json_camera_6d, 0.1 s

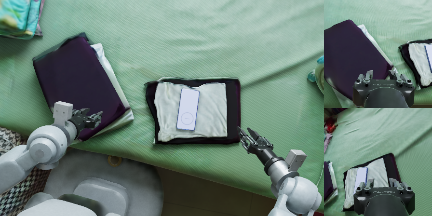R 283 73 1045, -30 -55 78, 89 12 43, 46. L -232 12 1043, 20 -28 94, 97 21 -15, 47. Camera 1208, 0 -4 -100
{"right": {"position": [0.283, 0.073, 1.045], "rotation": [0.333, -0.824, -0.457, 0.894, 0.122, 0.431], "gripper": 0.046}, "left": {"position": [-0.232, 0.012, 1.043], "rotation": [0.155, -0.938, -0.309, 0.967, 0.209, -0.149], "gripper": 0.047}}

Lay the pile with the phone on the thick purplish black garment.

{"right": {"position": [0.290, 0.059, 1.064], "rotation": [0.284, -0.884, -0.371, 0.905, 0.120, 0.408], "gripper": 0.034}, "left": {"position": [-0.185, 0.016, 1.054], "rotation": [0.121, -0.974, -0.190, 0.979, 0.149, -0.139], "gripper": 0.034}}
